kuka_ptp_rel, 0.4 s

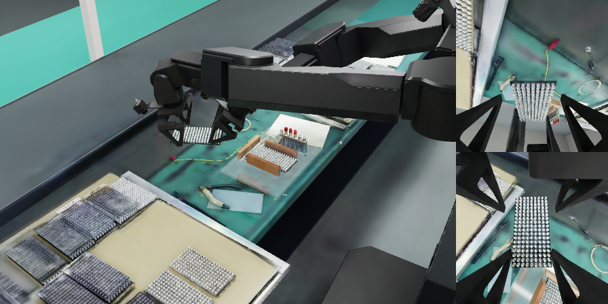R joints -66 -1 89 -78 -72 -54 47, 529 122 143, 55 25 -80, 40 -92 -1, 67. L joints 82 -8 -106 29 116 43 -81, 607 160 143, -19 -8 -98, 40 -92 0, 99. Camera -34 1019 892, 40 -69 -61, -86 -50 0

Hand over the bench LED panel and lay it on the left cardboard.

R: GRIP(55.5)
L: PTP_REL {A1 -0.56, A2 0.38, A3 -0.11, A4 -1.15, A5 -0.27, A6 -1.41, A7 -0.26}
L: GRIP(81.2)
